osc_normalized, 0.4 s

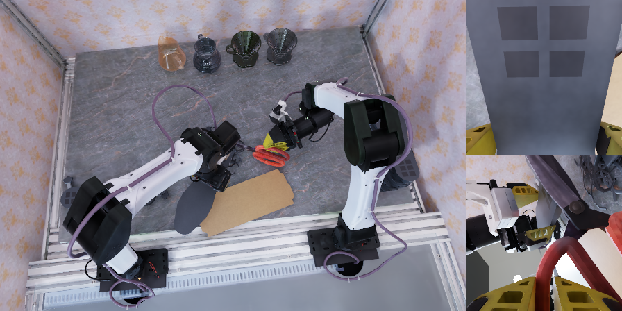R 275 -118 123, -31 92 -24, -16 -30 -94, 10. L 212 62 79, -2 2 -100, -55 -84 -1, 66. Camera -4 3 878, 33 -2 -94, -11 -99 -2

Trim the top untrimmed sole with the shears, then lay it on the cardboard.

[0.004, -0.108, 0.278, -0.112, -0.190, -0.054, 1.00, -0.115, -0.021, -0.003, 0.005, -0.001, -0.138, 0.46]
